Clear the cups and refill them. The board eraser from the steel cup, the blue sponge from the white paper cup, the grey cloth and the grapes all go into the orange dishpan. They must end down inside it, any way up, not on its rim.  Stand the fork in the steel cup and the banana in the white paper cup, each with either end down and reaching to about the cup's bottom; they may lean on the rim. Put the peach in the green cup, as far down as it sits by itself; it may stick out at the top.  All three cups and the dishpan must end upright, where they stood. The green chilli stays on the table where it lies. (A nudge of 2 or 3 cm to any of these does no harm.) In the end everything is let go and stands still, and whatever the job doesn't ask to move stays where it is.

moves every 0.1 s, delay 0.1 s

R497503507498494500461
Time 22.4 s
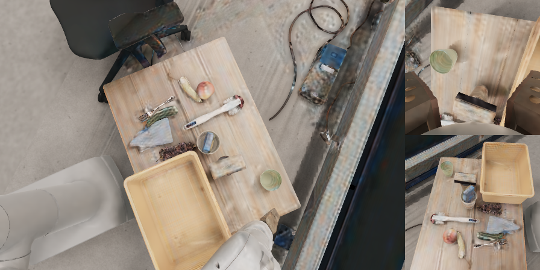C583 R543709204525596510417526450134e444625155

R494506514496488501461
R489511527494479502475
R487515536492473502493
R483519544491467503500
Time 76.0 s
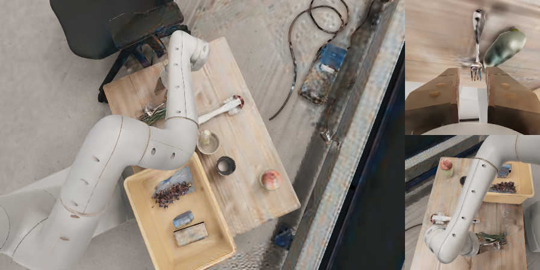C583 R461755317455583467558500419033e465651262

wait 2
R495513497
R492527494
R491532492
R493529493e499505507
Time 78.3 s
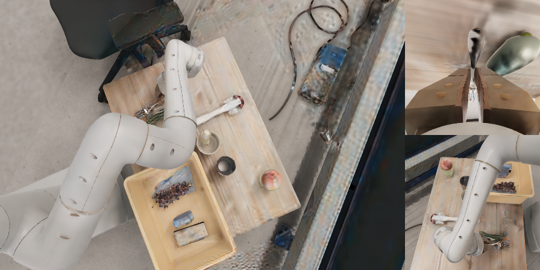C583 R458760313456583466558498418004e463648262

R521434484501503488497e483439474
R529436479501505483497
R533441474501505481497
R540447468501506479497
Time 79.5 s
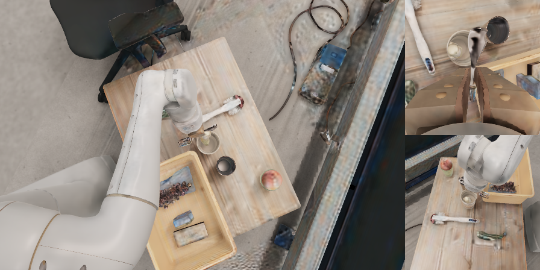C583 R504708274531592476514471405004e442598219

R546482455508508475497
R542492458508507478497
R539500460507506480497
R529515467505504485497
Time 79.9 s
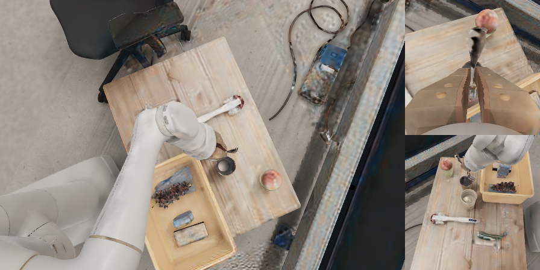C583 R522703257559579481495481402004e437594207

R521526474504503489497e511510496
R511531483502502494497e515513502
R504532489
R501519495
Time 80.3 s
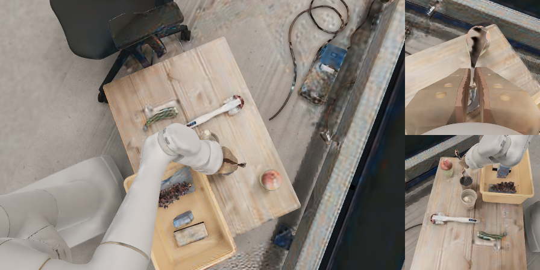C583 R530711249569570483489488401004e440597206

R499508498
hold
hold
R500514499
R500526499
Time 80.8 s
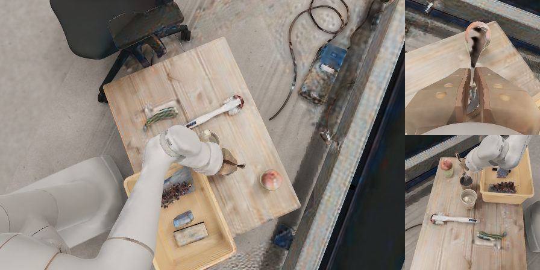C583 R530715249569570483488487401004e443599208

R499536499
R499540499
R498541498
R498541498
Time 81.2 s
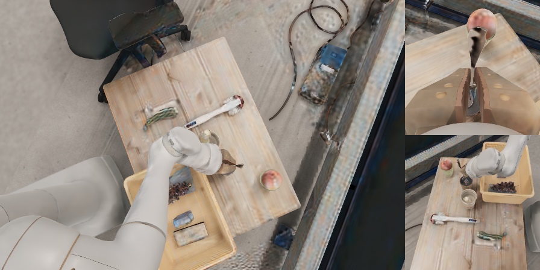C583 R530728249570570483488488401004e448604213

R498534498
R498528498
R499519499
R499514499e508510501
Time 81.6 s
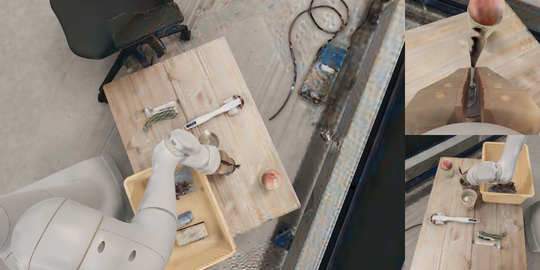C583 R530740248569570483489487401004e454610218

R500507500500500500526e505506498
R500503498500501500526
R500500498500501500518
hold
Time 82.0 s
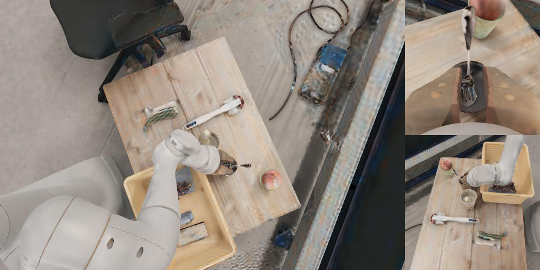C583 R530742248569570483489487401027e456613219

hold
hold
hold
hold
